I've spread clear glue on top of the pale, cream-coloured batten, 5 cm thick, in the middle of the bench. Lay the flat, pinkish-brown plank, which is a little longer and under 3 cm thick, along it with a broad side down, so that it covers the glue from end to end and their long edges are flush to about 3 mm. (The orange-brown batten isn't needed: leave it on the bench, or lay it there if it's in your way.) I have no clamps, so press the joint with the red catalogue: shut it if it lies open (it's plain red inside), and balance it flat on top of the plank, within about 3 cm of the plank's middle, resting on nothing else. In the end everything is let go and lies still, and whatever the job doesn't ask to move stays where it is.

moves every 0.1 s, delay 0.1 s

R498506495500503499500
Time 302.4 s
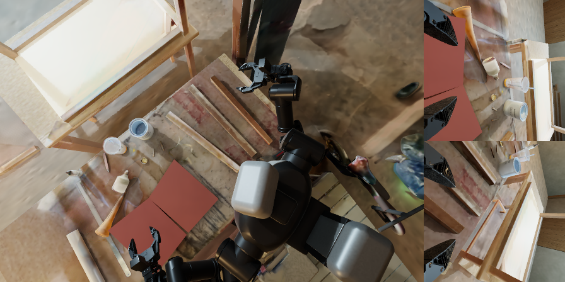C583 R528775365419557515516497599092e595771281 L410780178454561565583503556092e517768140

R496511490499505499500
R491526474497510497495e508503463
R489537465497516496495e520499451
R485548450496518495492
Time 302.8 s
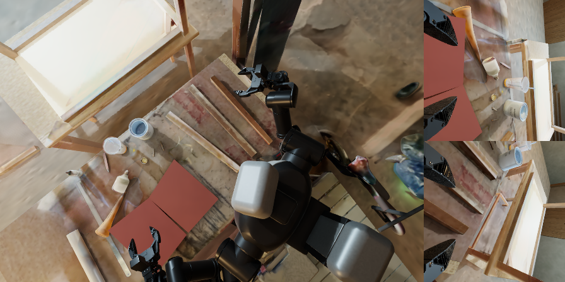C583 R526781361424559525529498596091e596772272 L410780178454561565583503556092e517768140

R483553445495519494494
R483556440494520493492
R482559438493522493494
R484559438493523493492e523487479
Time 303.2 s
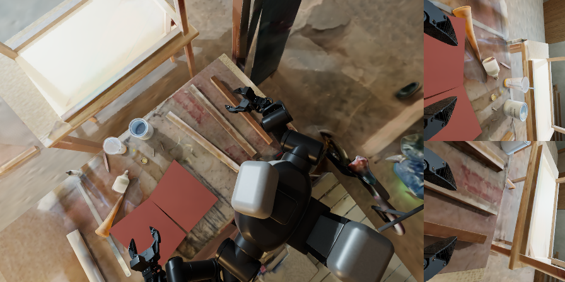C583 R520799346436565541553499585083e607768257 L410780178454561565583503556092e517768140

R485562435493524492494e517490484
R490553444493520492495e511493488
R494544451494516493500e506496492
R497527467495509496500
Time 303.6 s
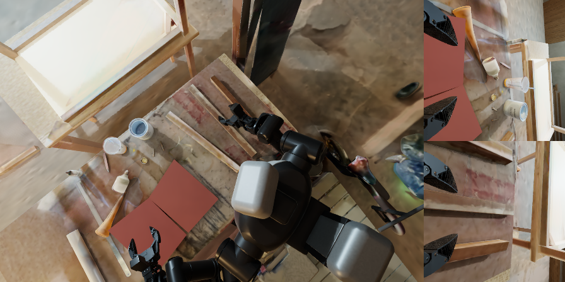C583 R515814331451570551572499570076e612766252 L410780178454561565583503556092e517768140

R498511484497501499500
hold
hold
R500508501
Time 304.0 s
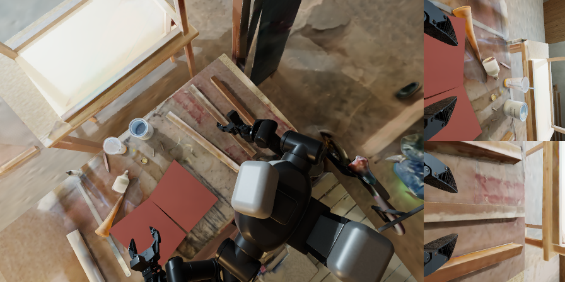C583 R514819325455573551575500567075e612765251 L410780178454561565583503556092e517768140

R500516501
R500527499e511498515
R500532498e512498519
R502530498
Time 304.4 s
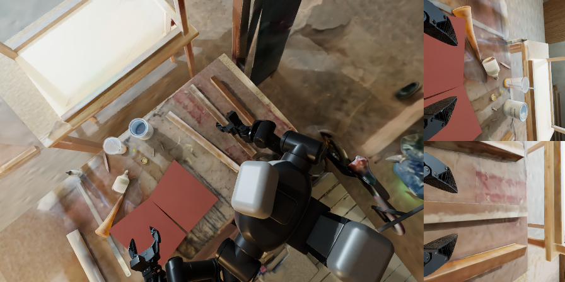C583 R513825326454572552575501566075e614765253 L410780178454561565583503556092e517768140

R501524497
R501512498500499499460
R500504499500499499460e504499509
R499500500500499500460e504499509
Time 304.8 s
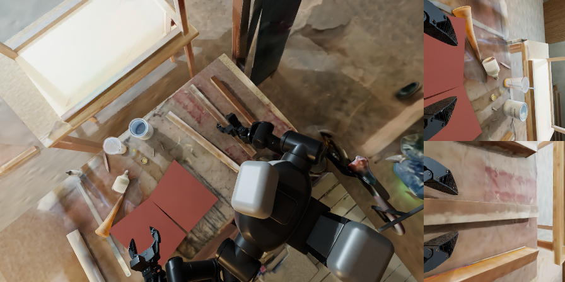C583 R514833325455574551575500566059e616765256 L410780178454561565583503556092e517768140

R499499501500499501470
R500500501501500500479
R500500501501500500479
R500500501500500500479
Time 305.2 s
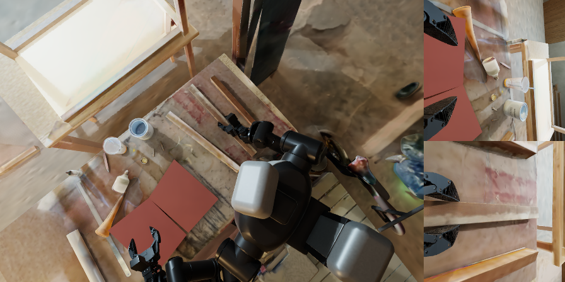C583 R513833325454573551574500567042e617764258 L410780178454561565583503556092e517768140

hold
hold
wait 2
R500492500
R500484500
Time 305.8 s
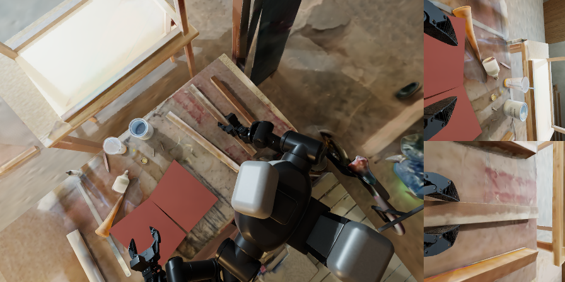C583 R514833325455574550574500567042e617764258 L410780178454561565583503556092e517768140

R495467496
R490455493501499502490e502500512
R474459477501495503490e497503516
R464471464501492502490
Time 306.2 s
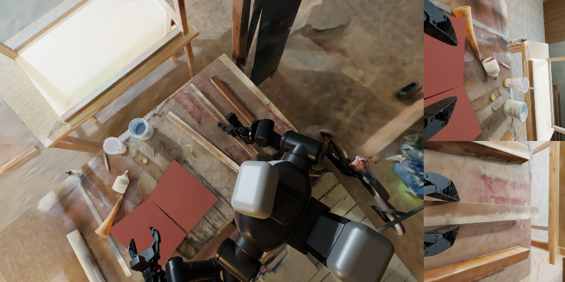C583 R513822322455574550574499568042e616765259 L410780178454561565583503556092e517768140

R456485450499490502490
R455491451499491503490
R467495464500493502490e485507512
R478496475499496501490e491504517
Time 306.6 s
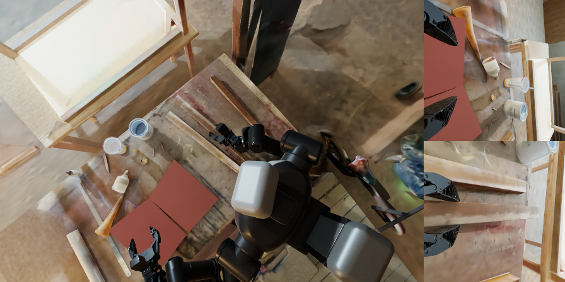C583 R498817306449574544565499576042e611768262 L410780178454561565583503556092e517768140

R489496491
R493496497
R497497500
R497497500
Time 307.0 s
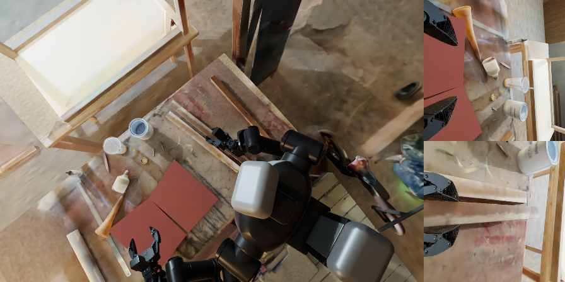C583 R494817302448574543563499578042e609769266 L410780178454561565583503556092e517768140

R497497500
R497497500
R498497499
R498498499
R499498499
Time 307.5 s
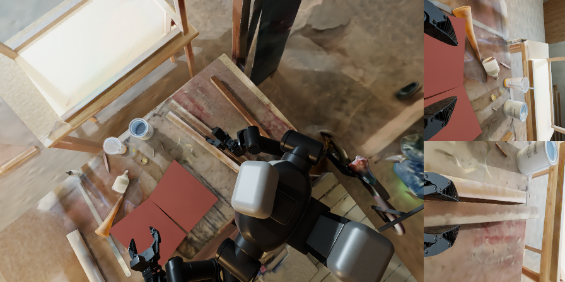C583 R494817302448574543563500577042e608769266 L410780178454561565583503556092e517768140

hold
hold
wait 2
R496501495
R493501490
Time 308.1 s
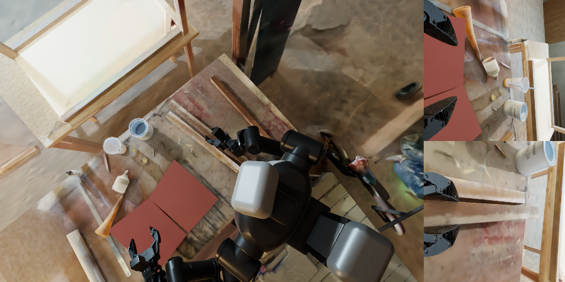C583 R494816302448574543563500577042e608769266 L410780178454561565583503556092e517768140

R485502480e489504504
R480502474e484505504
R481505475
R487508483
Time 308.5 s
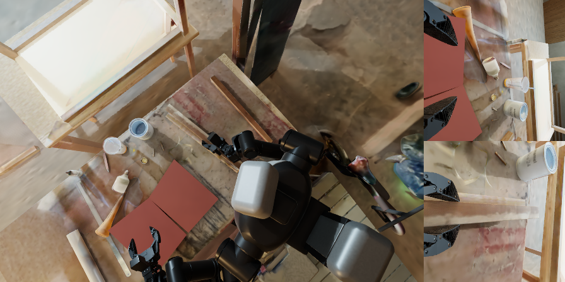C583 R488817294448574543563500577042e604770267 L410780178454561565583503556092e517768140

R493510493e496501511
R496510496e498500517
R499508500
R500505500
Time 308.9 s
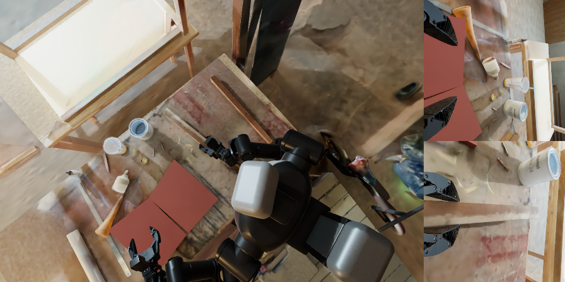C583 R485820291448574543564501577042e602771269 L410780178454561565583503556092e517768140

R500503501
Re500499509
Re500499509
R501501501
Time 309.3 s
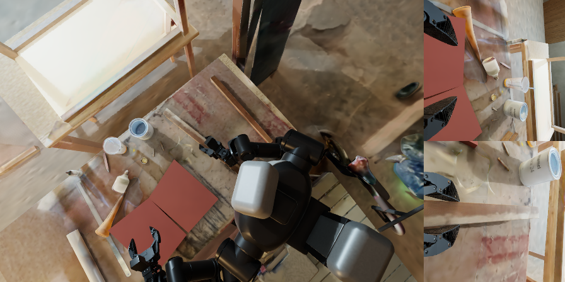C583 R485821291447574542563501577042e602771271 L410780178454561565583503556092e517768140

hold
hold
hold
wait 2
R501501501500500500521
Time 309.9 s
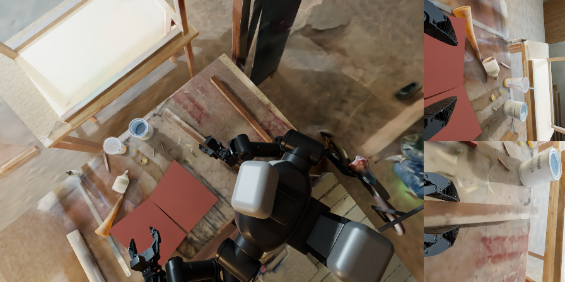C583 R485821291447574543563500577042e602771271 L410780178454561565583503556092e517768140

R500501500500500500521
R500501500500500500518
R500501499500500500508
hold
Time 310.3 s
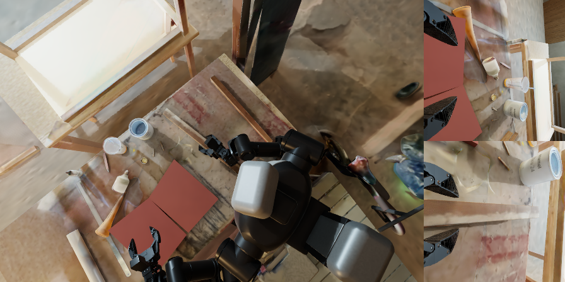C583 R485821291447574543563500577060e602771272 L410780178454561565583503556092e517768140

hold
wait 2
R501493499
R502486499
R506470502500498501500
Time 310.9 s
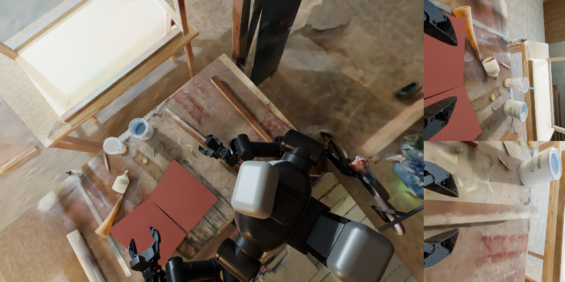C583 R485819291448574543563500578061e602771272 L410780178454561565583503556092e517768140

R511460505500495501500e508496517
R521456519501489502509e524487538
R528458530501482503509
R538466546503477504513
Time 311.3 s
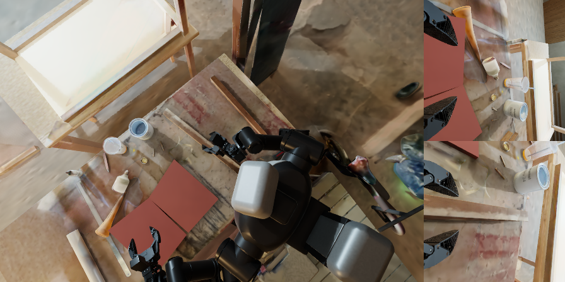C583 R491805293441573534552503585065e609765281 L410780178454561565583503556092e517768140

R544472553503473504509
R550477556504471502511
R551478554504470502508
R554479555504468502511e548426497
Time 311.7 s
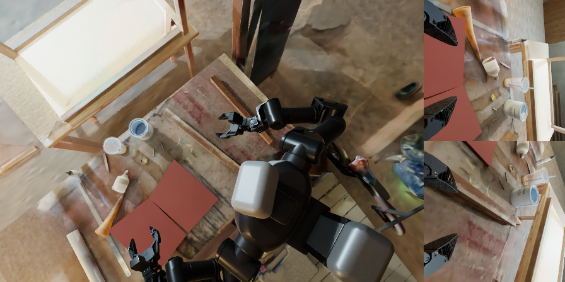C583 R506794310427568510518504598077e634739304 L410780178454561565583503556092e517768140

R557479557503467501508e534445490
R546485545503475500505e521464492
R547485545503476499506e512474497
R543486544502478500505
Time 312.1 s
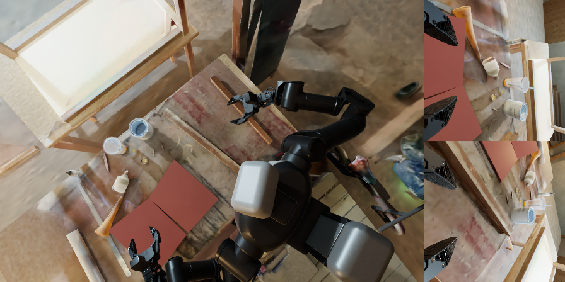C583 R521786324425565484481502598086e645721303 L410780178454561565583503556092e517768140

R528490534502486501505
R517495524502492500500
R507498509500496500500
R502499505
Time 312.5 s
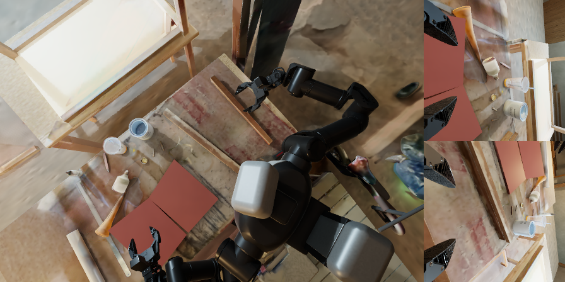C583 R532783334429564471462500592091e645718304 L410780178454561565583503556092e518768140

hold
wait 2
L504503494500500500495
L508506488500500500495
L518515473500500499481
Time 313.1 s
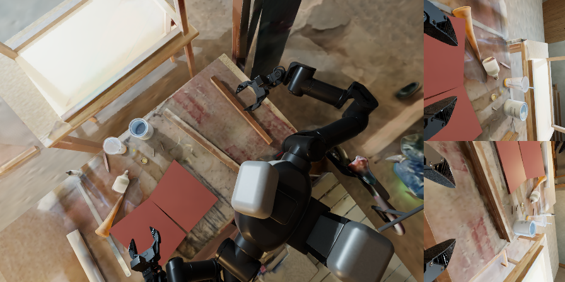C583 R532783335430565471462500592091e645717305 L411780177454560565583503556091e519767140

L526521461500500498483
L533529447499498497469e541488486
L537531442499498497476e543484483
L539533437498498497465
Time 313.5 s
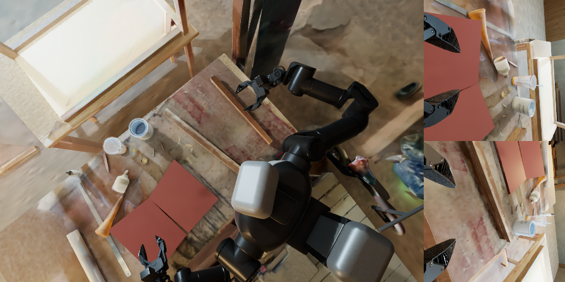C583 R532783335429564471462500592091e645717305 L421788162455561566584502555065e531765137

L539532439499499497475
L539532440499499497465
L539532440499499497476e524478480
L535536448499499498474e517479479
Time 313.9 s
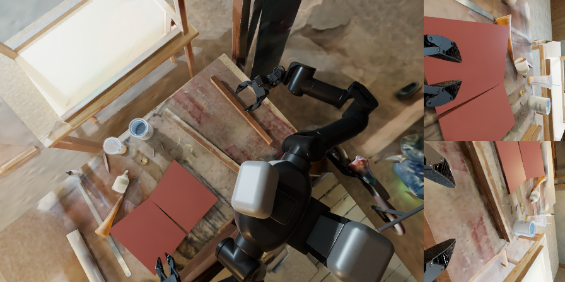C583 R532783335429564471462500592091e645717305 L435800139457562565584501554027e542760132

L531542453498499497484
L518547474500499498485
L508549488500499499493
L501538500e490501496
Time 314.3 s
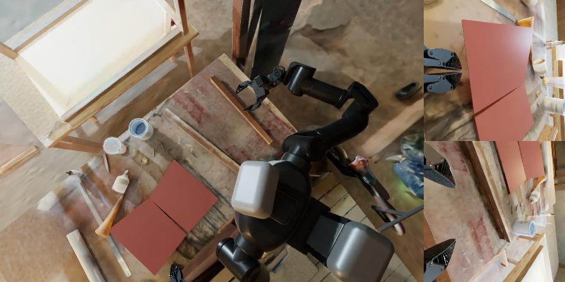C583 R532783335429564471462500592091e645717305 L445816123457564563583501555001e544756127

L499526503e493498493
L500512502
L501505501
hold
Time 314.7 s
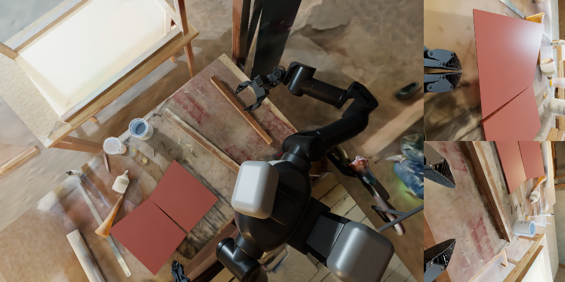C583 R532783335429564471462500592091e645717305 L444825124457564564583500555000e541756126

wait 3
L495501505
L489501509
L479501517
L473501522
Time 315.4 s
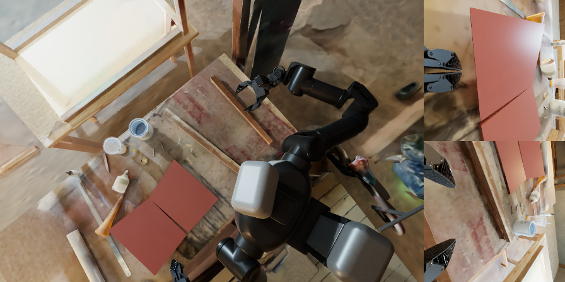C583 R532783335429564471462500592091e645717305 L442826126457565563583500556000e540756126

L477492524e494499496
L485483521e502494493
L500464520
L508449522
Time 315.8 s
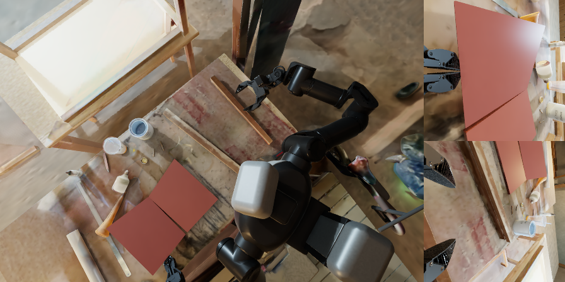C583 R532783335429564471462500592091e645717305 L435822134457565563583500556000e540756126

L517444527
L522448530e537478498
L528457537e540474500
L534464540
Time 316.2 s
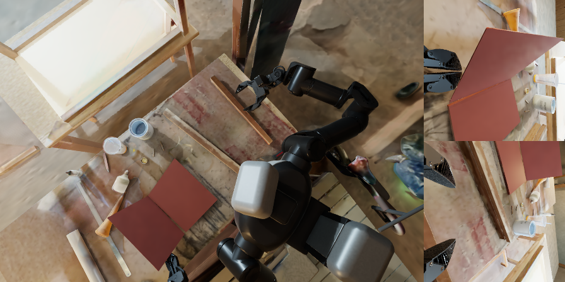C583 R532783335429564471462500592091e645717305 L442802144457564564583500556000e553749126

L538475545
L538483547e541465509
L540496548e537445492
L545506549
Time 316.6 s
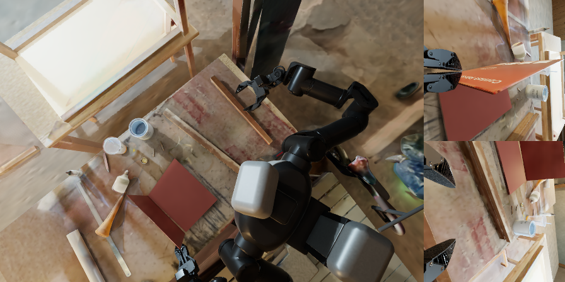C583 R532783335429564471462500592091e645717305 L456793161455564563582502557000e569738129

L546519547501502497500
L542526546501501498500e513466496
L537536542e505481496
L536542540502502497500
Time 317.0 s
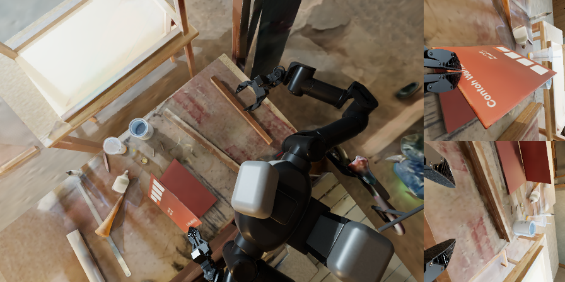C583 R532783335429564471462500592091e645717305 L471801177456564562583503556000e577722126

L529544532502501497500
L521543527e489512493
L515536522e484511486
L514531518
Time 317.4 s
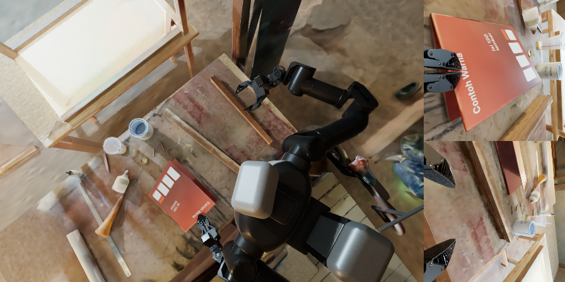C583 R532783335429564471462500592091e645717305 L481817188457565563583500556000e575724125

L509524512
L505518508e485507488
L503514505e481503482
L505513505
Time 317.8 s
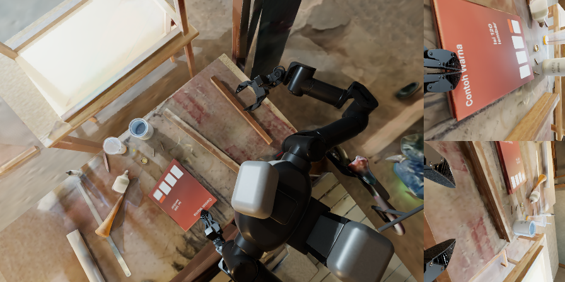C583 R532783335429564471462500592091e645717305 L484826192457564563583500556000e571727122

L503508504
L500503502e494501495
L500502500e495499495
L501502499
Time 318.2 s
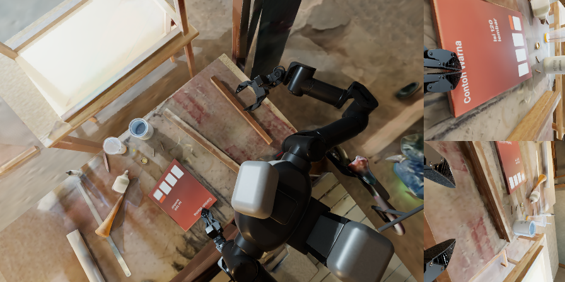C583 R532783335429564471462500592091e645717305 L485828193458564564583500555000e567728119

L502502499
L502502499
L501502499
L501502499
L501502499
L501502499
L501502499
L501502499
L501502499
L500495500
L499488501
L493475507499501500514e488486482
